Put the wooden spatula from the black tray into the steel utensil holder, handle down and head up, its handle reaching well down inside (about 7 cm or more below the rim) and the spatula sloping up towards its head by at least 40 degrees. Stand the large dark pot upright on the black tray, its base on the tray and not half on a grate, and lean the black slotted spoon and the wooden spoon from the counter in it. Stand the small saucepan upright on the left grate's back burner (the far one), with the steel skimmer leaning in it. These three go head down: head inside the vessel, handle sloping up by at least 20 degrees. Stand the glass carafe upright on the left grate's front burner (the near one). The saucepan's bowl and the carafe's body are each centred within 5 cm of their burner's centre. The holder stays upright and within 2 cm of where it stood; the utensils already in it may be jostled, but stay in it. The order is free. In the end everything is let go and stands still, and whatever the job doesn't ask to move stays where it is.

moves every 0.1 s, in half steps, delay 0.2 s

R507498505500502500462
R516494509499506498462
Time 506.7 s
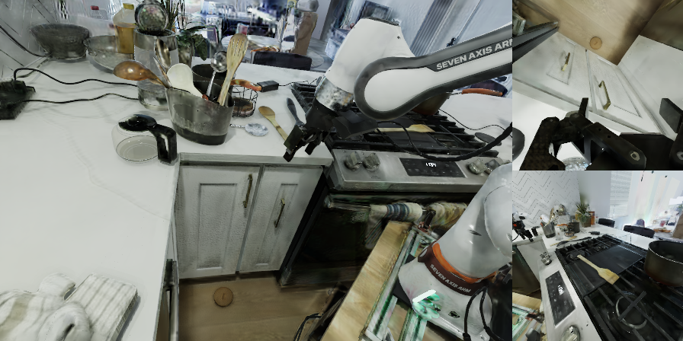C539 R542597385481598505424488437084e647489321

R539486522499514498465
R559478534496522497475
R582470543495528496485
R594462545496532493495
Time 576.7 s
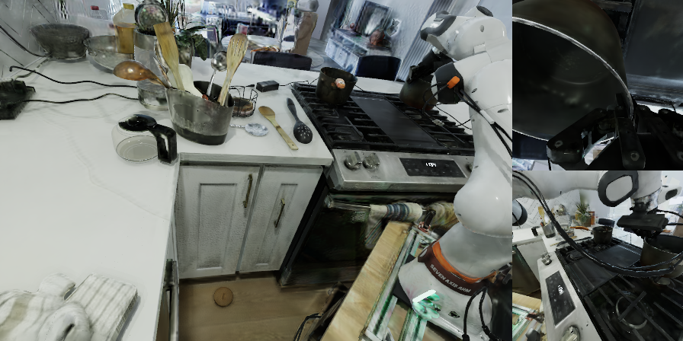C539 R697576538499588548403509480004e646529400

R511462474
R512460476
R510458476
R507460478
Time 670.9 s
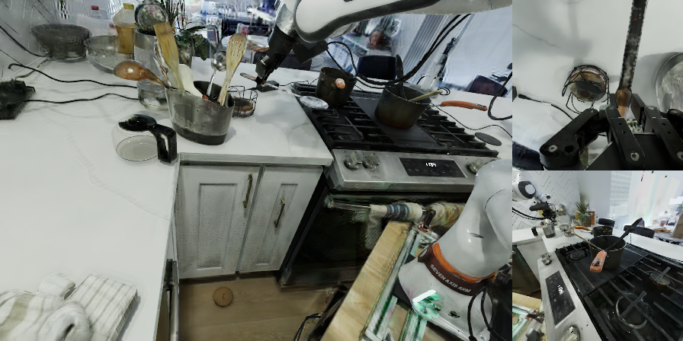C539 R515570445475592529443510419021e618493346

R496502505
R496500505
R496500505
R496500505
R496500505
R496500505
R496500505
R496500505
R496500505
R496500505
R496498505
R496498505
R496498505
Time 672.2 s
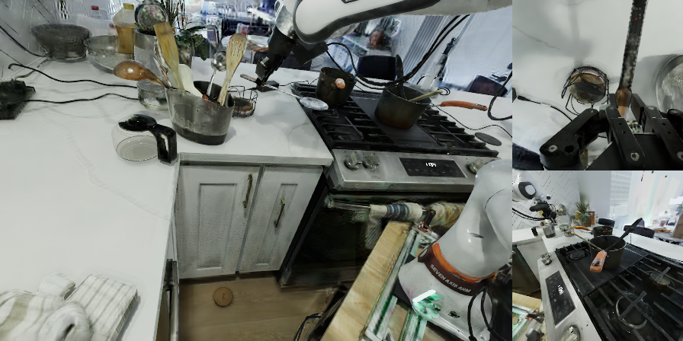C539 R515570445475593529443510419021e618493346

R497498504
hold
hold
hold
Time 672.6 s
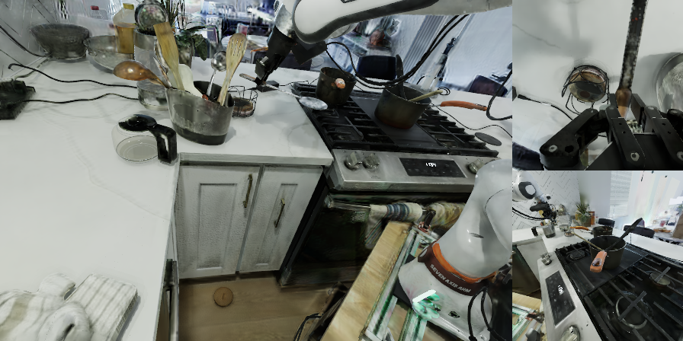C539 R514570446475592529443510419021e618493346

hold
R505496509
R507492517501502502490
R517480541502504504490
R523470560503506505490
R529462575504508507490
R530460582504508507490
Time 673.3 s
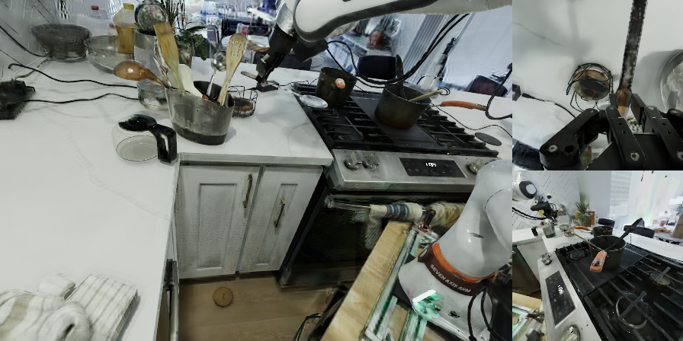C539 R517567452475592531440511420021e618493347

R527458581504508507490
R524460580502506508490
R522460579502506508490
R523460581501506506490
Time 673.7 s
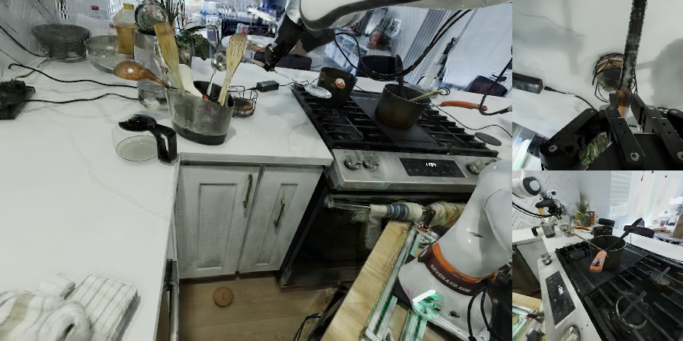C539 R522561463474590536437512424021e617494349

R516472560500504504490
R516472560500504504490
R517472561498506505490
R523466569498506505490
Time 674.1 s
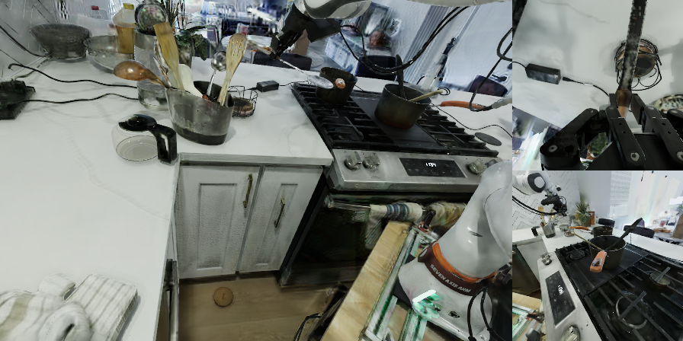C539 R526556474472588539433512426021e616496353

R519474553497504504490
R521474557500504504490
R521474561500504504490
R526472570501506506490
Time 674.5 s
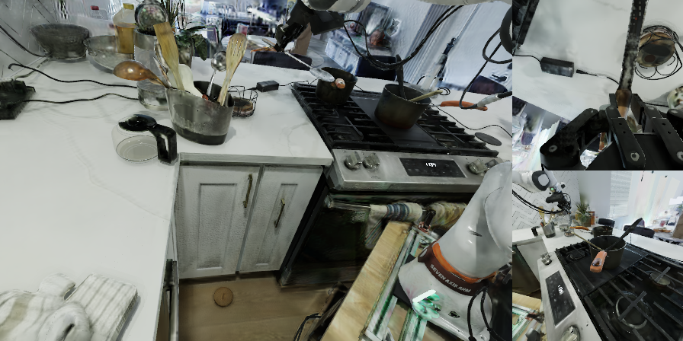C539 R530551485471586543430512430021e614498357

R520478555498504505490
R522480559501504506490
R522480563501504506490
R528478574502504508490
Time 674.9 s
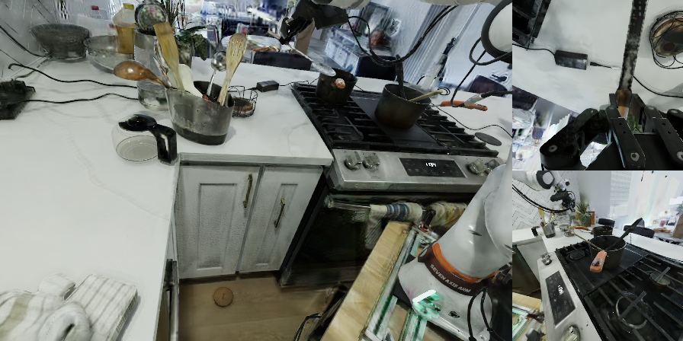C539 R535547495470583546427511433021e613500361

R522482559501502506490
R522482563504502507490
R521480566504504507490
R524476575505504509490
